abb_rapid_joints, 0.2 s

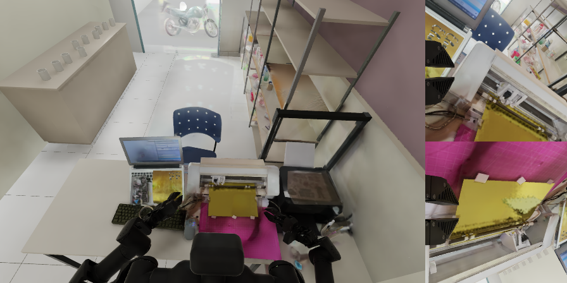R joints 15 -40 -17 -78 19 -56 38, 432 -326 156, 66 66 -37, 57 -11 81, 20. L joints 15 54 5 -156 7 58 -19, 437 192 293, 82 -32 -48, -57 -56 -60, 14. Camera -83 18 1293, 69 0 -73, 3 -100 3
T_ROB_R: MoveAbsJ [14.8,-40.1,-17.0,-78.0,19.2,-55.5,38.5], vmax, fine, tool0;
T_ROB_R: g_MoveTo 19.8;
T_ROB_L: MoveAbsJ [15.3,53.9,4.7,-156.1,6.6,57.8,-18.9], vmax, fine, tool0;
T_ROB_L: g_MoveTo 14.4;

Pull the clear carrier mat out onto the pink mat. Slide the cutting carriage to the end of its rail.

T_ROB_R: MoveAbsJ [-2.8,-43.5,-11.3,-58.5,39.1,-74.2,26.2], vmax, fine, tool0;
T_ROB_R: g_MoveTo 18.8;
T_ROB_L: MoveAbsJ [-7.2,56.6,-24.1,-151.7,-0.2,62.4,-13.6], vmax, fine, tool0;
T_ROB_L: g_MoveTo 13.7;
